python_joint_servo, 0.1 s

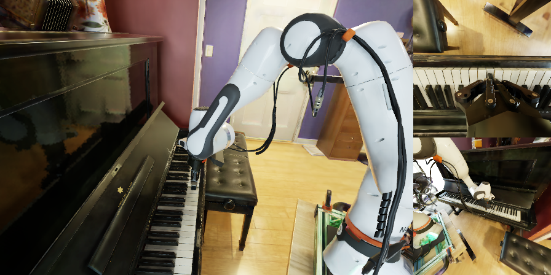R joints -11 33 -1 -123 4 158 -39, 551 -115 7, 1 1 -100, -41 91 1, 0. Camera 220 555 588, 37 -83 -42, -89 -44 10
arm.servo_j([-0.189, 0.579, -0.012, -2.143, 0.073, 2.752, -0.689])
arm.gripper.move(0.000)

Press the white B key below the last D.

arm.servo_j([-0.168, 0.599, -0.031, -2.129, 0.053, 2.746, -0.675])
